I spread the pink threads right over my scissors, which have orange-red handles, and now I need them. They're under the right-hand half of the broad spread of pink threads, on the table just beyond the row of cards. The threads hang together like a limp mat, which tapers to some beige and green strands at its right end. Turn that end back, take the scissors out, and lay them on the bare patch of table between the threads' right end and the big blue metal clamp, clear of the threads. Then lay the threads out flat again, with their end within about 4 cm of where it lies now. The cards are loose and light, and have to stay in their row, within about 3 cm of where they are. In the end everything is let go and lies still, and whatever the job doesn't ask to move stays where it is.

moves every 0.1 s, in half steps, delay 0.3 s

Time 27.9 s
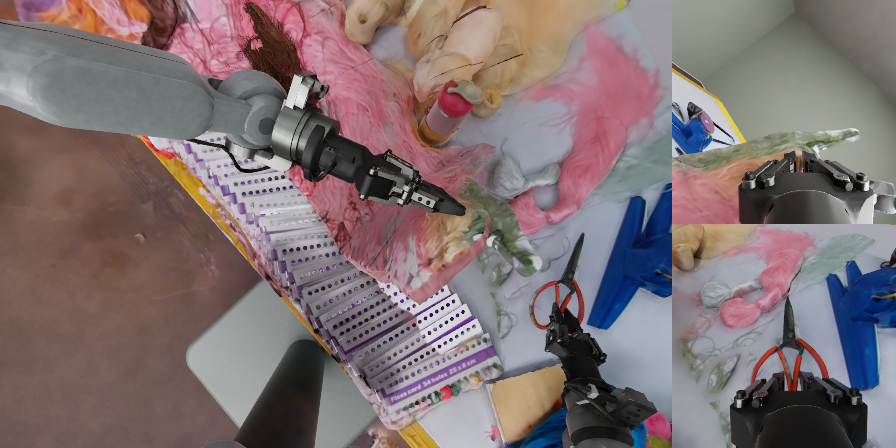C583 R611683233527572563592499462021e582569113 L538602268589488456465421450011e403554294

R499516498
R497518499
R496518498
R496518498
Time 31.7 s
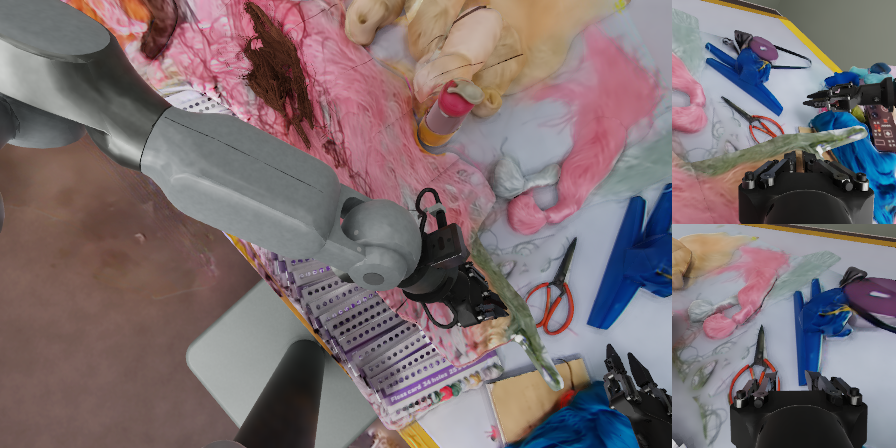C583 R623660216528572564592500461038e581551095 L568645233576558470500455411010e436574292

L521556478517502515491
L518558480517502515491
L518564483519500516491
L515562483517500515491
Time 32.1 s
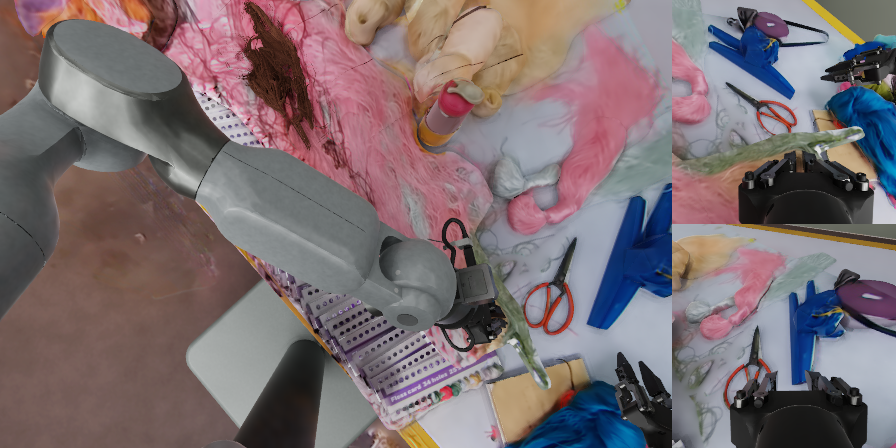C583 R625658214528572564592499460038e581549093 L572657228568570478504467406010e449579288

L511560485516500516491
L510564486517500518491
L507562485516500516491
L505560487516500516491
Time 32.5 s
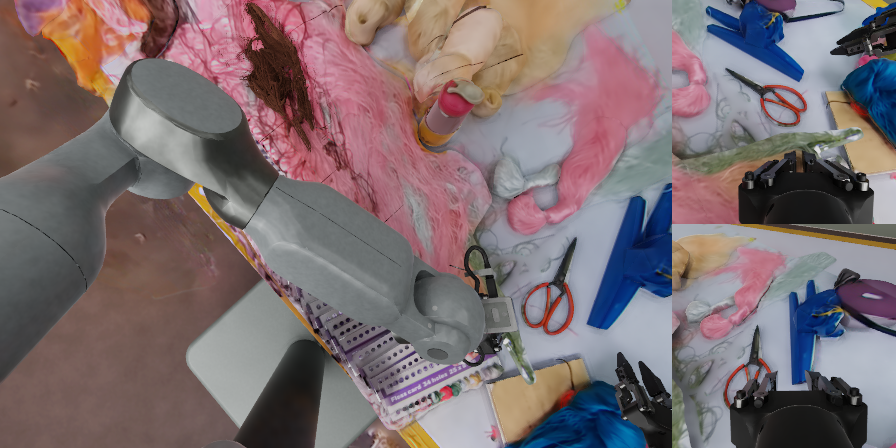C583 R625658214528572564592499460038e581549093 L575667226561578487506479402010e459583282

L504554488515500514491e556502469
L504548488512500511491e554498473
L505526494506500505535
L505508494501500502535
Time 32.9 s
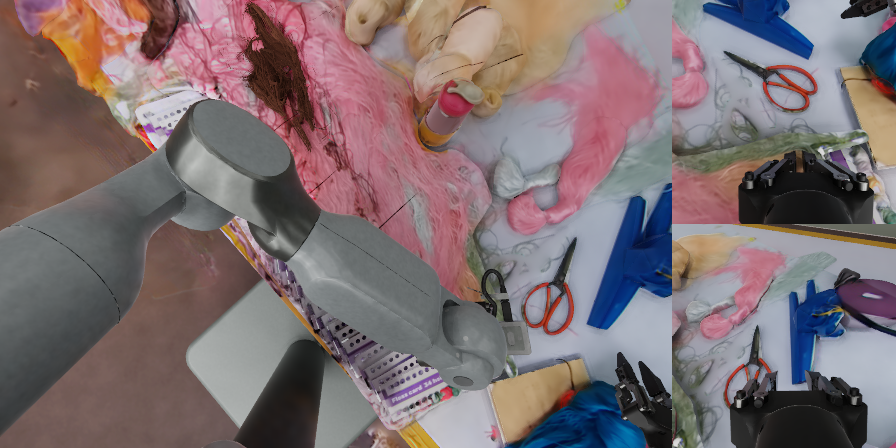C583 R625659214528572564592500460038e581549093 L576681224551586498508493401011e470586275

L502500496500500500529
L501500502500500500510
hold
hold
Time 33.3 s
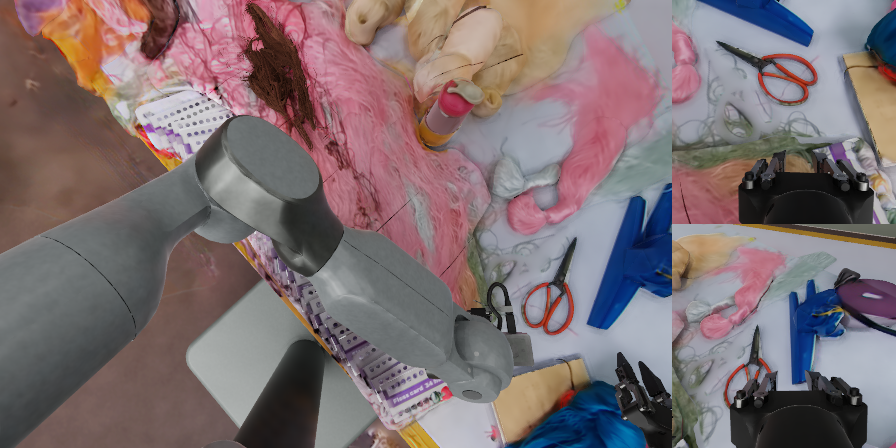C583 R625659214528572563592500460038e581549093 L577684223549587500508496400039e475586272

hold
hold
L493486500
L486470500
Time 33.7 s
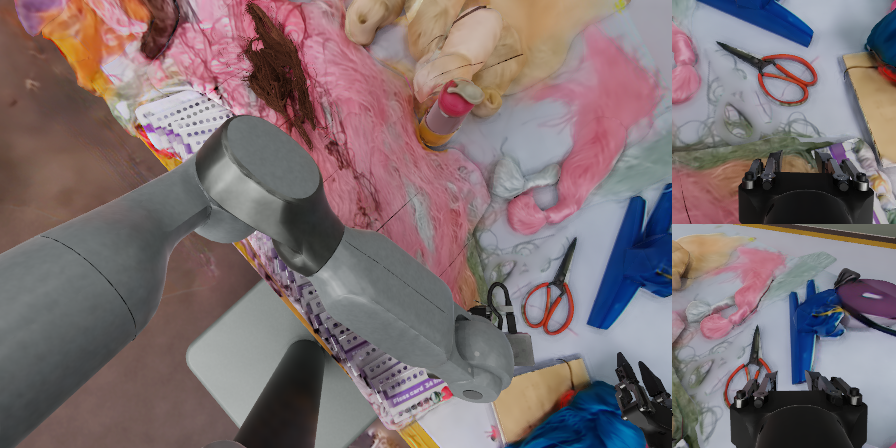C583 R625659214528572564592500460038e581549093 L577684223549587500508496400045e475586273

L477448499
L473434499e487470541
L483450497e499466534
L481452504
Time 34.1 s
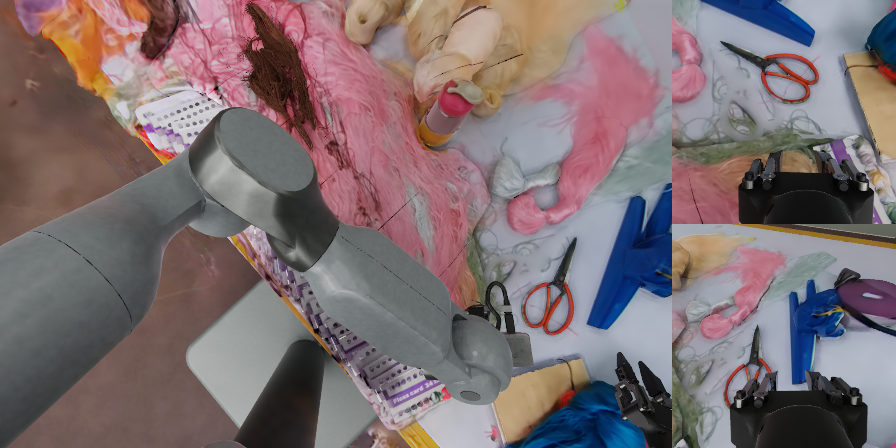C583 R625659214528572564592500461038e581549093 L574679224548588501509497400045e473584275

L466448511
L467444515
L475446510e490458538
L478454507e498454536
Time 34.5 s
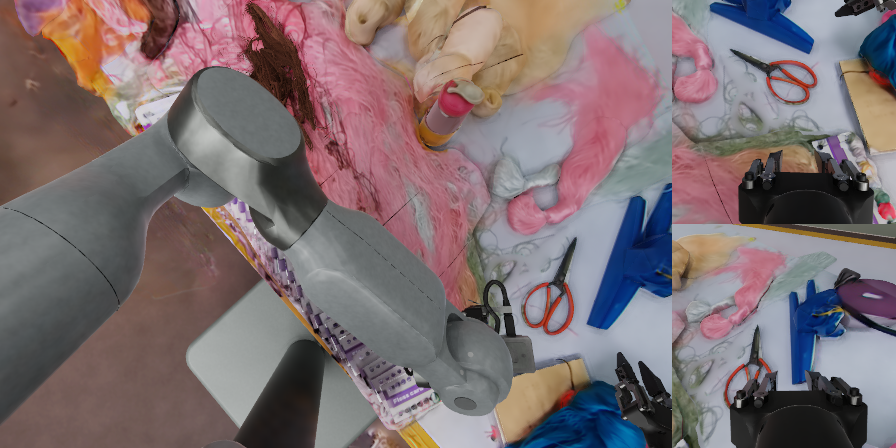C583 R625659214528572564592500461038e581549093 L568669226548588501509497400045e470578282

L481462511
L483472507
L486478505
L494486502e512472514
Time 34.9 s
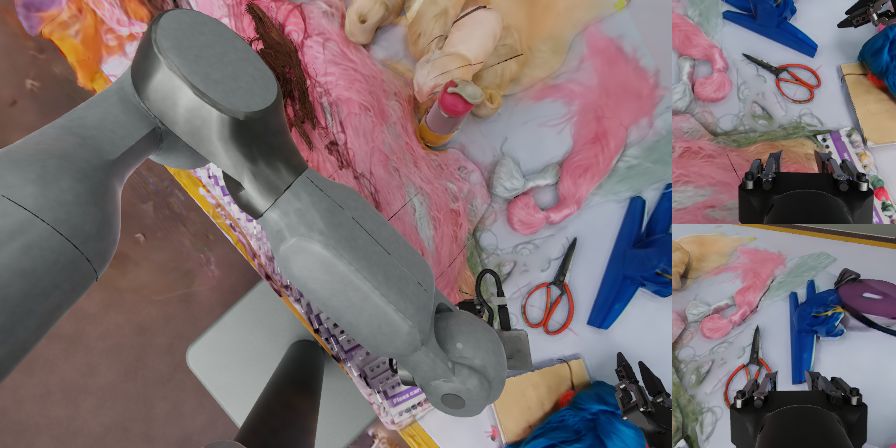C583 R625659214528572564592500461038e581549093 L563660229549587501509496400045e467572288

L496486501e515468514
L494486502
L491486501
L491486504
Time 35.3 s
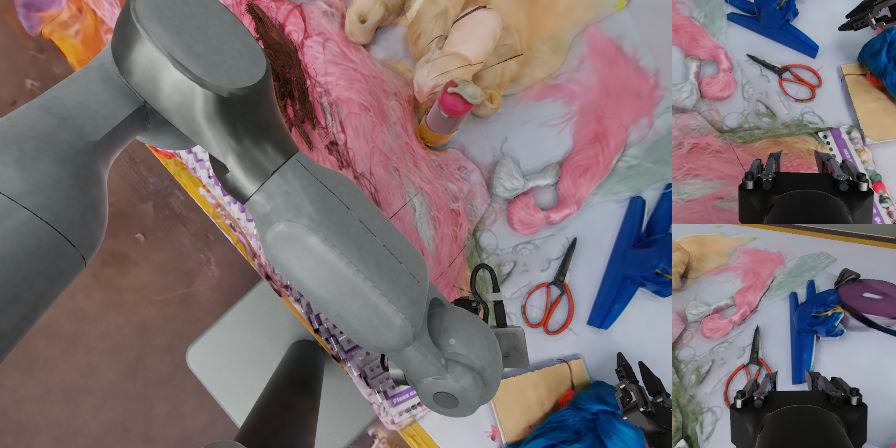C583 R625659214528572564592500461038e581549093 L561657230549587501509496400045e466568291

L492486503e505476511
L494488502e510474510
L498492501
L498498497
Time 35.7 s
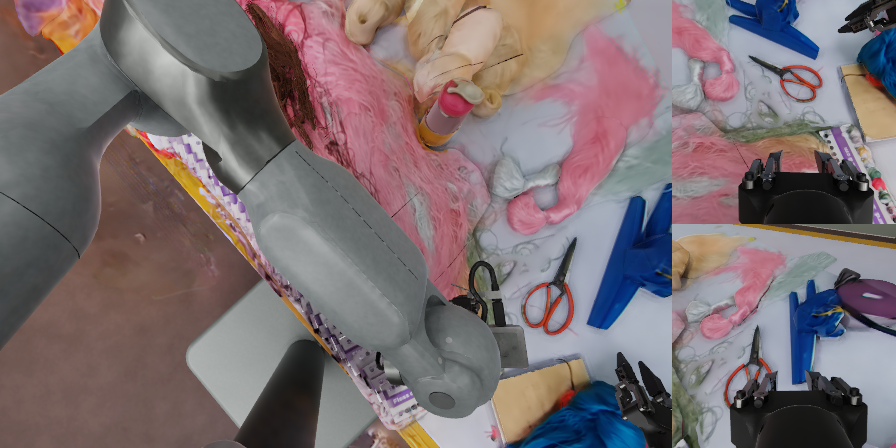C583 R625659214528572564592500461038e581549093 L560655231548587501509496400045e467565293

hold
hold
hold
hold
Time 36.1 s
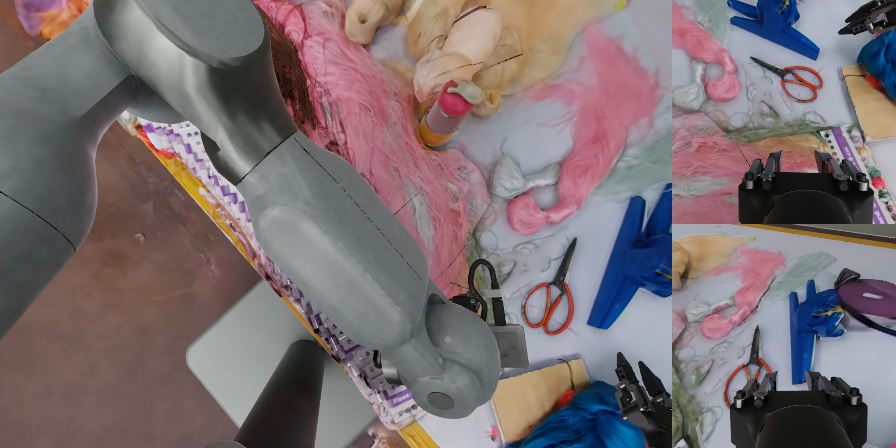C583 R625659214528572564592500461038e581549093 L559654231549587501508496400045e468562294

hold
hold
hold
hold
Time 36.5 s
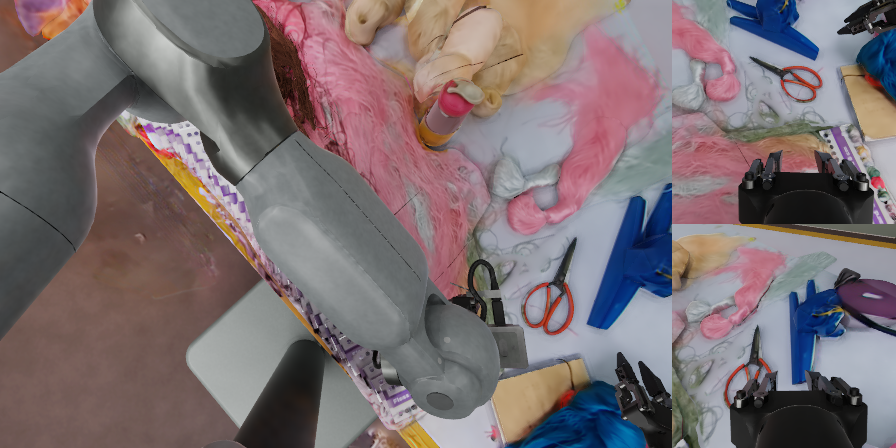C583 R625659214528572564592500461038e581549093 L559654231549587500508496400045e467562294

hold
hold
hold
hold
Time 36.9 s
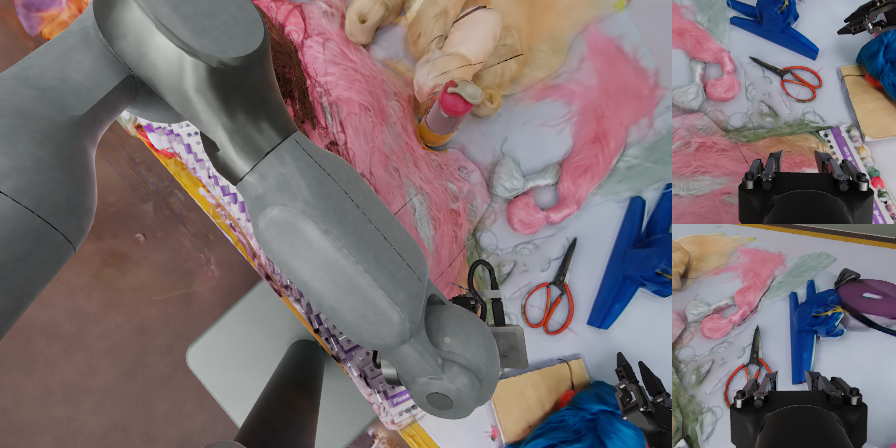C583 R625659214528572564592500461038e581549093 L559654231549587500508496400045e467562294

hold
hold
hold
hold
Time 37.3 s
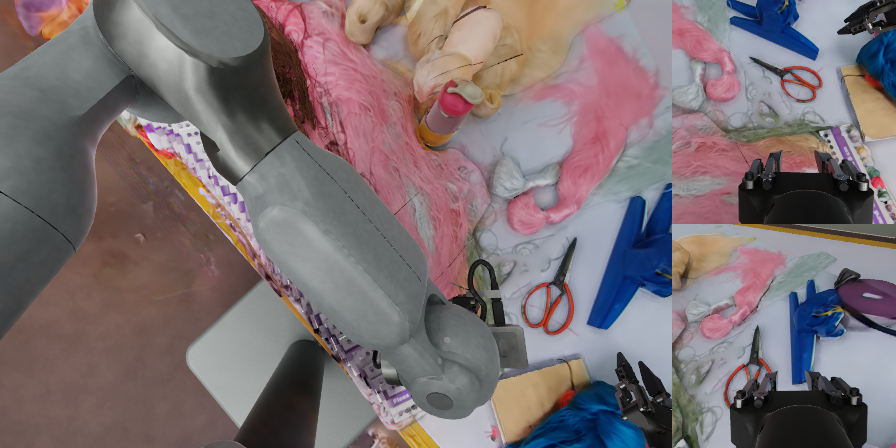C583 R625659214528572564592500461038e581549093 L559654231549587500508496400045e467562294

done
